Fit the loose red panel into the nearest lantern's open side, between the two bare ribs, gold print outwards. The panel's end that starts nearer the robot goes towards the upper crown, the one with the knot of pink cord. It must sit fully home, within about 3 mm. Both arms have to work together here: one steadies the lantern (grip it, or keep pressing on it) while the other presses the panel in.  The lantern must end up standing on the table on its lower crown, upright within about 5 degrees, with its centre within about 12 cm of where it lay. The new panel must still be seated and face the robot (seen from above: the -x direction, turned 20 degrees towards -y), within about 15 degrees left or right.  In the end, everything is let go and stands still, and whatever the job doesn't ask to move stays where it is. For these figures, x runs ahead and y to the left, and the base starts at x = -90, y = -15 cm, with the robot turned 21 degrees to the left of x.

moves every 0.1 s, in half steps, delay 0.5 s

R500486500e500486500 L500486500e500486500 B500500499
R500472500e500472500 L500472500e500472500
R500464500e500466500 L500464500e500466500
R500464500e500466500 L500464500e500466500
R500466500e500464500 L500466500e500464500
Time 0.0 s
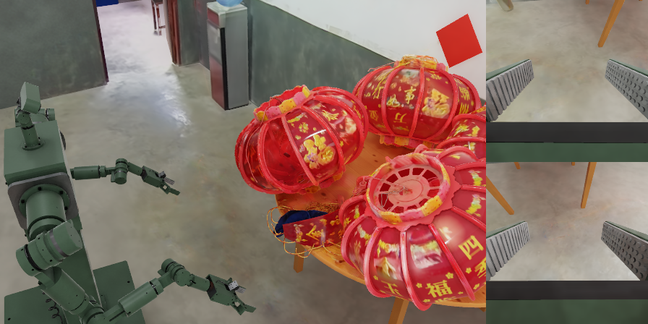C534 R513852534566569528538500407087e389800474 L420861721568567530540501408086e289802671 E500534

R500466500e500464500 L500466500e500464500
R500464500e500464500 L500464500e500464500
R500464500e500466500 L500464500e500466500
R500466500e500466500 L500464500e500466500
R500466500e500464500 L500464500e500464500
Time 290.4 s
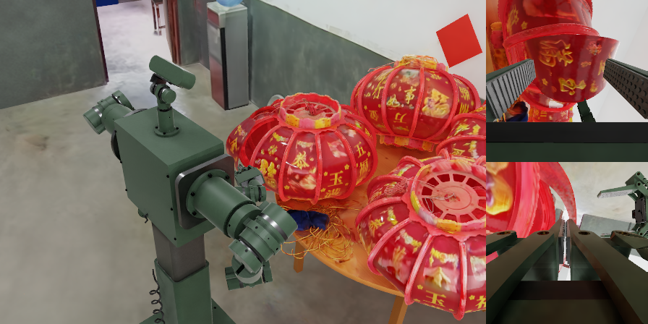C534 R501766637477533592408525469002e519753482 L481779652588464529465407489083e384744652 E500534

R501494498e499516507 L500514500e500518503
R501496498e501516506 L500516500e502518501
R500494500e501516508 L500514500e500518503
R500496500e499516507 L499518502e500520500
R500494500e501516508 L498516499e499518502
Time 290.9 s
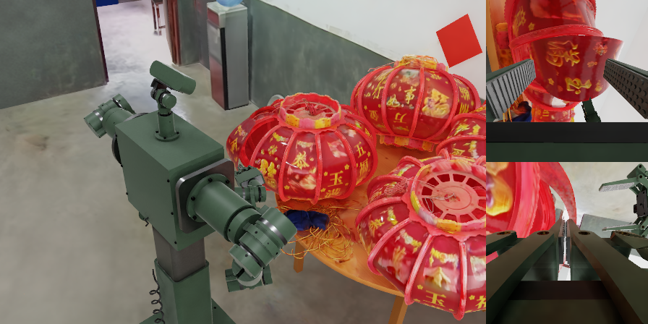C534 R501766637477533592408525469002e519757483 L481783652588464530465407490083e384748652 E500534

R500496500e502514507 L500516500e500518500
R500494500e501514508 L500514500e500518503
R500496500e501514508 L500516500e500518500
R500492500e501516508 L500514500e500518503
R500496500e501514508 L502516501e500520500
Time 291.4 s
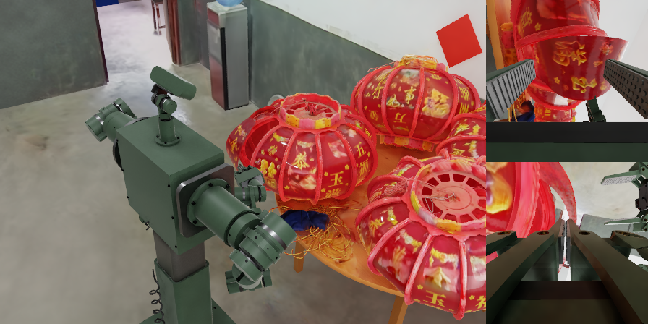C534 R501766637477533592408525469002e519760484 L481786652588464530465407489083e384752652 E500534

R500494500e501516508 L500516500e499518502
Re501514508 L500518500e500520500
R500494500e502516510 L501514498e500518503
Re502514507 L500516500e502518501
R500494500e501514508 L500514500e500518503
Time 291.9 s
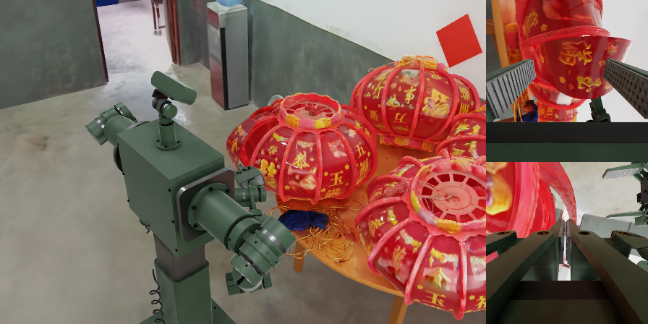C534 R501766637477533592408525469002e519763485 L481790652588464530465407490083e384756652 E500534

R500496500e501514508 L499516502e500518500
R500494500e502514510 L498516499e499518502
R500496500e501514508 L500516500e500520500
R501494498e502514510 L500514500e500518503
R500496500e502514510 L502518501e500520500
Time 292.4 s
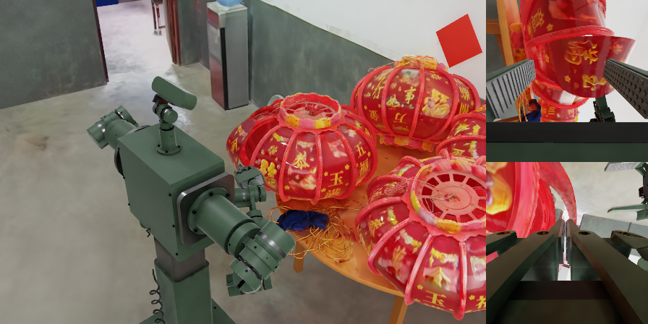C534 R501766637477533592408525469002e519766486 L481794652588464530465407489083e384759652 E500534

R500494500e501514511 L500516500e500518503
R500494500e501512508 L499516502e502518501
R498494499e502512510 L500514500e499518502
R500496500e502512510 L500516500e500518500
R501494498e501512511 L500514497e500518503
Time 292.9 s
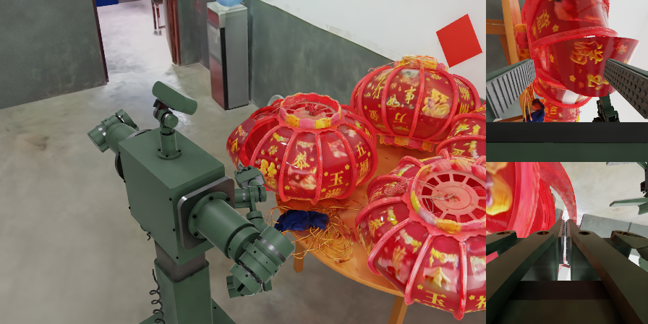C534 R501766637477533592408525469002e519769487 L481798652588464530465407490083e384763652 E500534

R500494500e502512510 L500516500e500518500
R500494500e502510510 L500512500e499514502
Re501508506 L500508500e500512500
R500494500e501504506 L500506500e502508501
R500494500e501506508 L500506500e500508503
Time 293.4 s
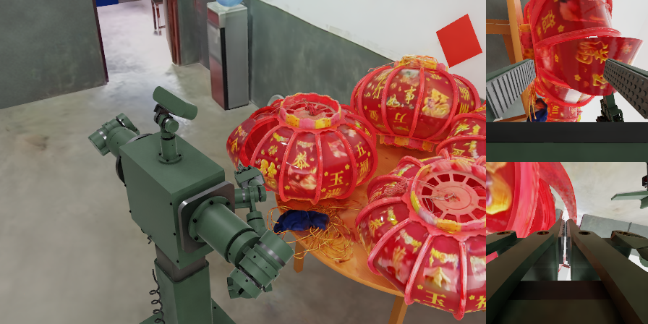C534 R501766637477533592408525469002e520772489 L481802652588464530465407490083e384766652 E500534

Re502508507 L500506500e499510504
Re502510507 L500506500e499510504
Re499508504 L500508500e500510500
Re499504504 L500506500e500508500
Re501506506 L500506500e499508502
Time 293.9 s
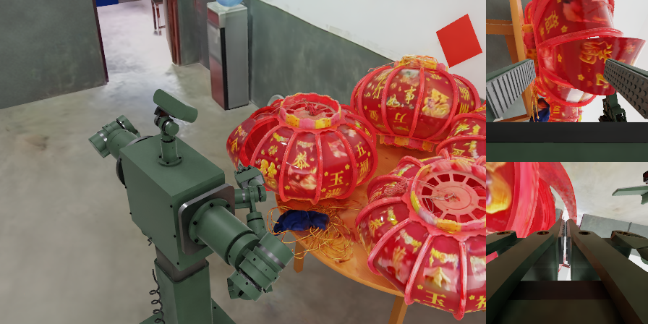C534 R501765637477533592408525469002e520773490 L481803652588464530465407489083e384768652 E500534

Re502506507 L500506500e500508503
Re502508507 L500506500e499510504
Re502510507 L500506500e498510506
Re501512508 L500506500e499510507
Re499508504 L500508500e500510503
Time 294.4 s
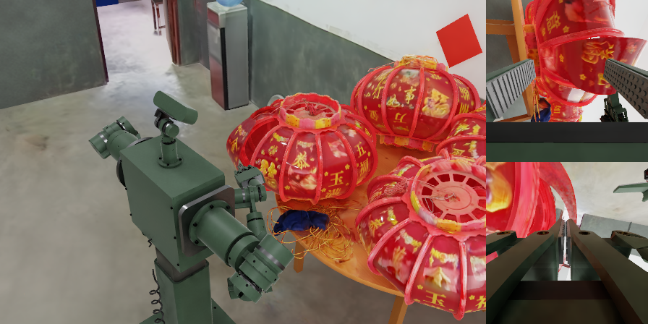C534 R501765637477533592408525469002e520774490 L481805652588464530465407489083e384770652 E500534

Re502504504 L500504500e500508500
Re501506506 L500504500e500508503
Re501508506 L500506500e500510503
Re502508507 L500506500e499510504
Re502510507 L500506500e498510506
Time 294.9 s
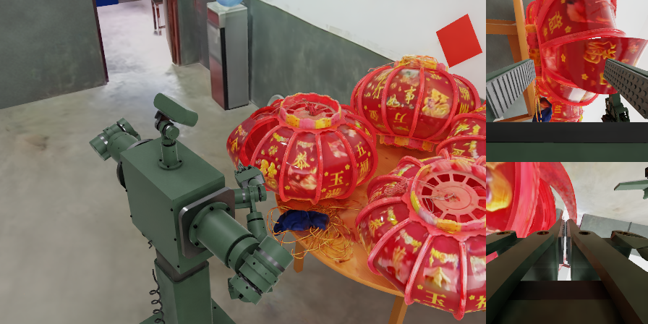C534 R501765637477533592408525469002e520775491 L481806652588464530465407489083e384771652 E500534

Re502510507 L500504500e499510507
Re500506503 L499504502e500506503
Re499500502 Le500502500
Re500500503 Le500504500
Re500500503 Le501504498
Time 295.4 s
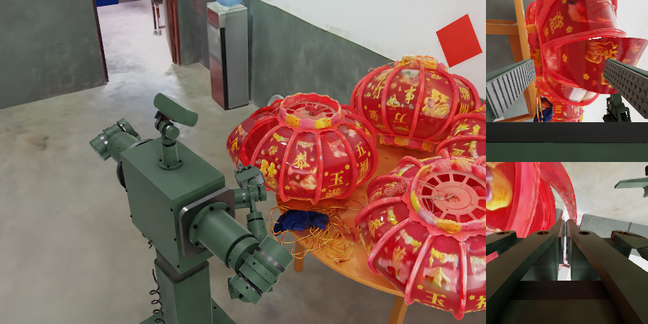C534 R501765636477533592408525469002e520775491 L481807652588464530465407490083e384772651 E500534

hold
hold
hold
hold
L510496500502500494500
L518492500503500490500
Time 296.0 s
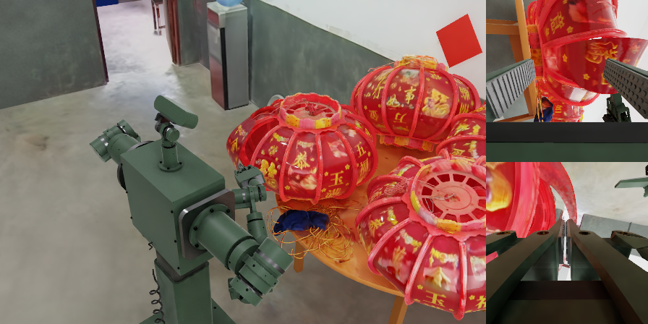C534 R501765637477533592408525469002e520776492 L481807652588464530465407490083e385773651 E500534

L521490499503500490500
L523488501503500490500
L523488501503500490500
L523488501503500490500
L523488501502500488500
L523488501503500487500
L524488499505500488500
L524490499503500490500
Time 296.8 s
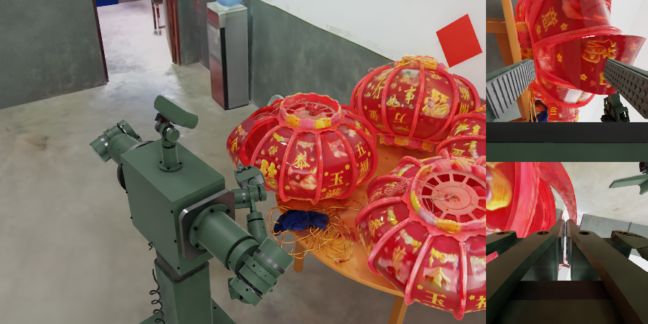C534 R501765637477533592408525469002e520776492 L487804653584453528455412486083e391777646 E500534

L523488501503500490500
L523488501503500490500
L524488499505500488500
L524488499503500490500
L523490498503500490500
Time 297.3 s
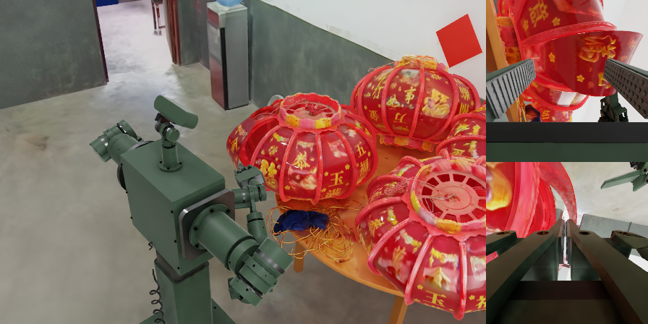C534 R501765637477533592408525469002e520776492 L493800653578444527446417484083e399781638 E500534

L521490499503500490500
Re501514506 L520494501502500491500e556516445
L518492500502500491500e536514475
L517492498504502493500
L508498499
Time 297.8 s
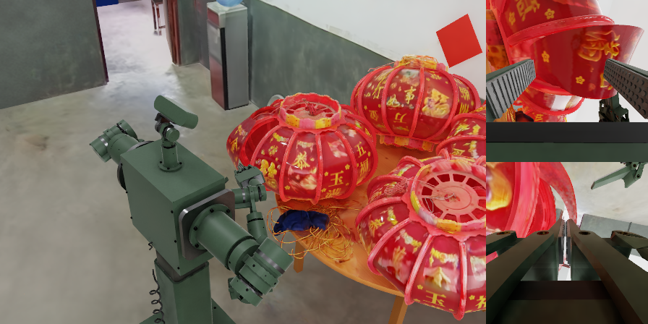C534 R501765637477533592408525469002e520777492 L499796653571434524437425481083e412784626 E500534

R498494499 L508498499502500494500
R500494500 L512496502502500494500
R500496500 L512496502501500496500
R498494499 L510496500502500494500
R500494500 L510498500502500494500
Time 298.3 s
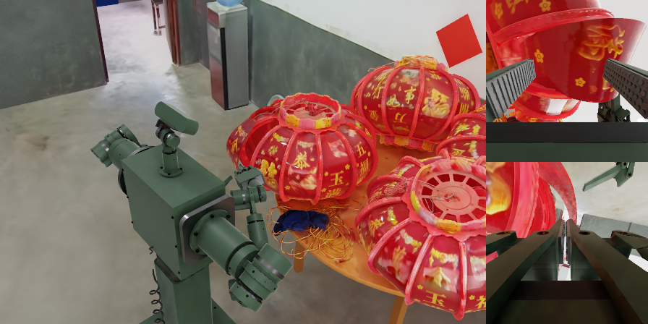C534 R501766637477533592408525469002e521780494 L503794653568430523433429479083e420788621 E500534

R500494500 L510498500
R500494500 L507498501500500497500
R500492500 L506498499501500496500
R500494500 L506498499
L507500501500500497500
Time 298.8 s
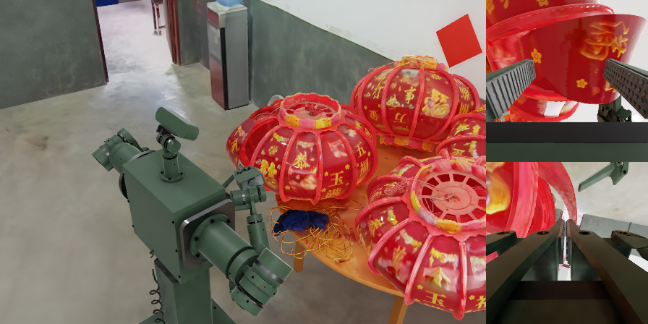C534 R501766637477533592408525469002e521783496 L506793654564426521429433478083e423790621 E500534

R500496500 L506498499500500497500
R500494500
L503502500501500498500
L504498501
L504498501503500497500
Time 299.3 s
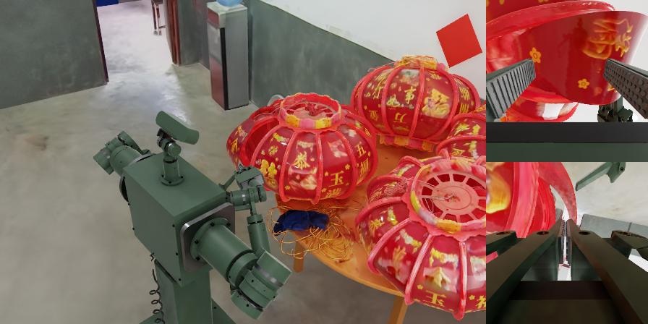C534 R501766637477533592408525469002e521784497 L508792654562424521428435478083e425792621 E500534

L504500501
L504502501
L506498499500500497500
L506498499
hold
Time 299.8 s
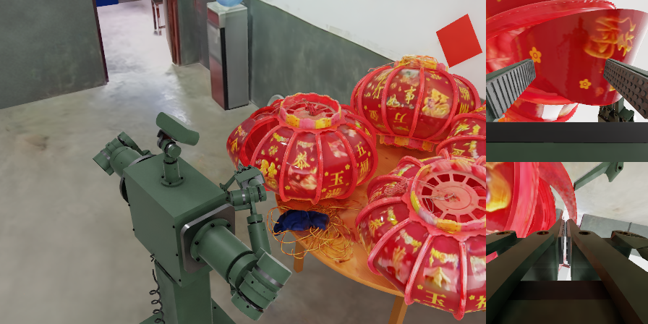C534 R501765637477533592408525469002e522785498 L508791654561423520427436477083e426792621 E500534

L503500500501500498500
L504498501
L503500500500500497500
hold
hold
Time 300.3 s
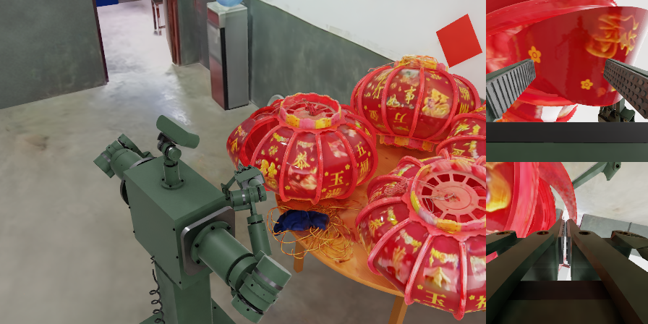C534 R501765637477533592408525469002e522786499 L510791654559422520425437477083e427794621 E500534

hold
hold
hold
hold
R502502501
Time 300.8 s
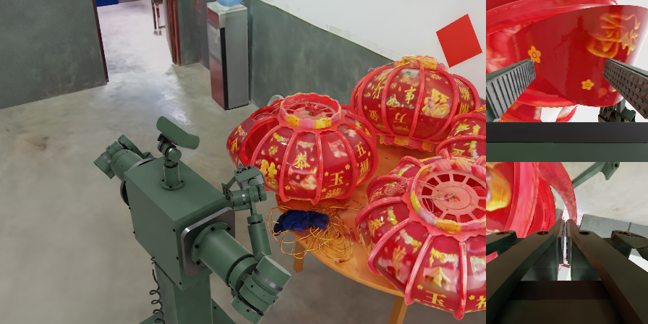C534 R502765637477533592408525468002e524786500 L510790654559421520425438477083e428794621 E500534

R504500501499500502498
R504500501e538494501
R503500503e547494500
R507502501
R506500502
R506500502e528494500
R504500501499500502498e536492501
R506500502
R503500503
hold
